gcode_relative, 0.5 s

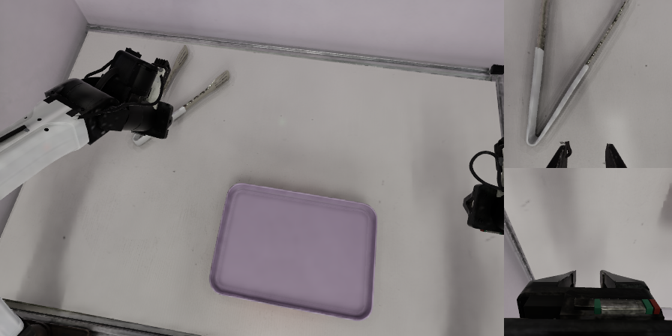R 345 -367 176, 40 -3 -92, 2 100 -2, 26. L 462 237 118, 46 -6 -89, -14 -99 -1, 25. Camera 131 -14 758, 36 7 -93, 15 -99 -1

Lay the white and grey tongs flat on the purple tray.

T1 G91 G1 X-0.3 Y0.2 Z-0.7 A0.0 B-0.1 C0.1 S25.9
T2 G91 G1 X79.1 Y51.1 Z-12.4 A0.1 B-0.8 C-2.9 S25.6
